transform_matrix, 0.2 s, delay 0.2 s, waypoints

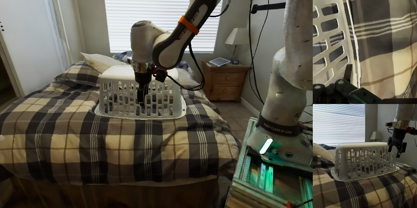R 532 112 225, 14 -21 -97, -41 88 -25, 83. Camera 94 671 566, 49 -74 -46, -83 -56 2
matrix: -0.899 -0.415 0.139 0.532 -0.436 0.876 -0.208 0.112 -0.036 -0.248 -0.968 0.225; gripper: 0.083

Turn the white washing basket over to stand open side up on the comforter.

matrix: -0.895 -0.417 0.159 0.579 -0.445 0.861 -0.246 0.116 -0.035 -0.291 -0.956 0.170
